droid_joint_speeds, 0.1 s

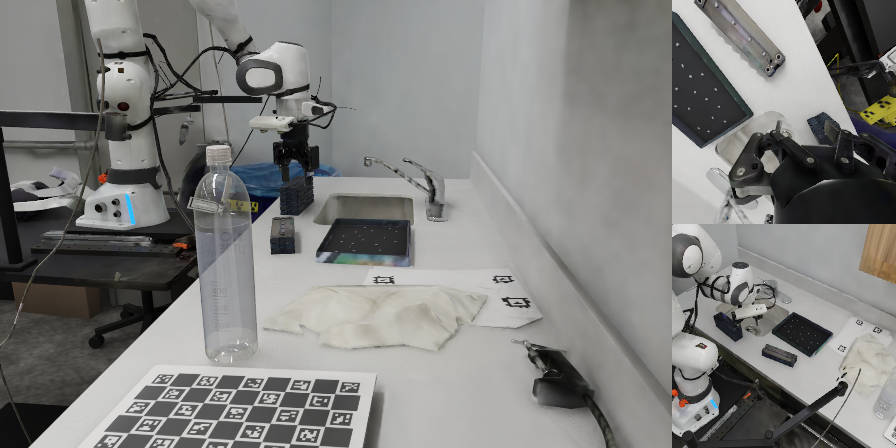R joints 18 -5 -6 -157 1 154 -43, 387 87 102, 1 1 -100, -82 57 0, 77. Camera 635 -1264 387, -10 95 -28, 99 11 -1

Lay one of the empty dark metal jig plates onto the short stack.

[0.20, 0.04, 0.15, 0.10, 0.04, -0.07, -0.16, 0.12]
